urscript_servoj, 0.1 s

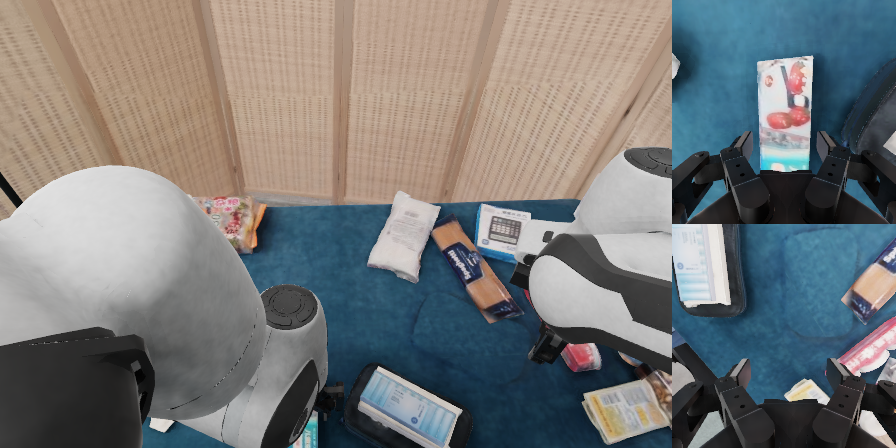R joints 10 -34 -14 -164 -11 130 -102, 329 -272 202, 0 -1 -100, 88 -48 1, 76. L joints 11 -3 -46 -172 -16 170 -69, 262 91 38, 0 -1 -100, 6 -100 1, 66. Camera -4 36 784, 68 1 -73, 3 -100 1
servoj([0.1659, -0.5893, -0.2530, -2.8589, -0.1931, 2.2761, -1.7716]) # right
rq_move(28) # right
servoj([0.1865, -0.0569, -0.8081, -3.0000, -0.2761, 2.9588, -1.1987]) # left
rq_move(58) # left

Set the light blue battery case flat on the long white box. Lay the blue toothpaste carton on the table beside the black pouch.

rq_move(27) # right
servoj([0.1247, -0.1816, -0.8038, -3.0020, -0.4602, 2.8454, -1.0926]) # left
